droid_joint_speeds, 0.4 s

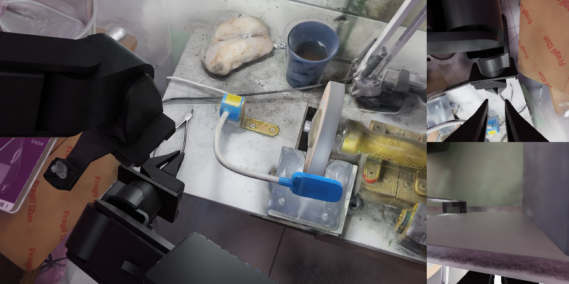R joints -63 -10 100 -56 40 70 51, 573 59 12, 92 -19 -34, 20 98 1, 5. L joints -70 -166 51 83 -45 -30 59, 500 82 157, -3 1 -100, 36 93 0, 19. Camera 275 -99 723, 43 14 -89, 31 -95 0

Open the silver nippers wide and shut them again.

[-0.01, 0.01, 0.01, -0.02, 0.00, -0.01, -0.03, 1.00, 0.00, 0.00, 0.00, 0.00, 0.00, 0.00, 0.00, 0.80]
